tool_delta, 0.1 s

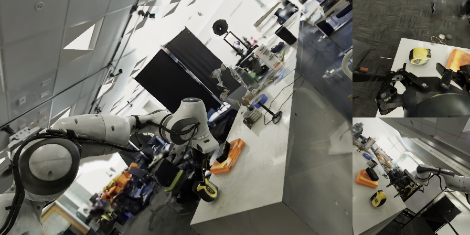R -165 310 840, -56 77 30, 47 1 88, 88. Camera 405, -7 6 100, 67 74 0

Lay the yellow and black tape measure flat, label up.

R502504515494500506499
